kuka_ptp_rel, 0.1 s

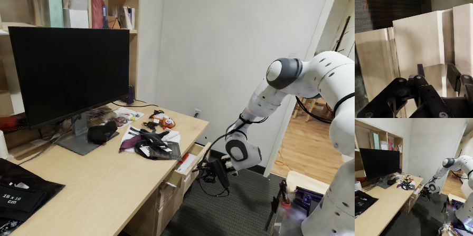R joints -51 70 13 -100 112 144 -69, 522 -266 -140, 75 22 -62, 65 -7 76, 38. Camera 183 597 597, 45 -79 -42, -83 -54 12

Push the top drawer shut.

PTP_REL {A1 0.38, A2 1.36, A3 0.74, A4 1.89, A5 1.83, A6 -0.27, A7 -2.44}
GRIP(38.2)
